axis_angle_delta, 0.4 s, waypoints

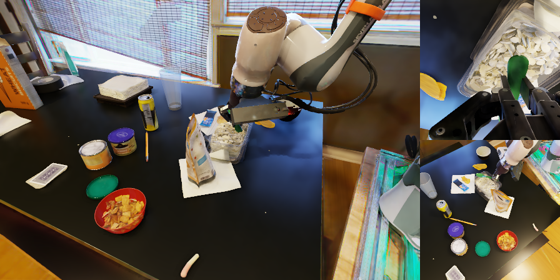R 485 -13 120, 31 -31 -90, 68 73 -2, 19. Camera 213 501 479, 48 -65 -59, -82 -58 -3

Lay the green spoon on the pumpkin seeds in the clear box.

position: 0.8 0.2 -5.8; rotation: 0.69 -0.18 -0.70 1.8; gripper: 0.0
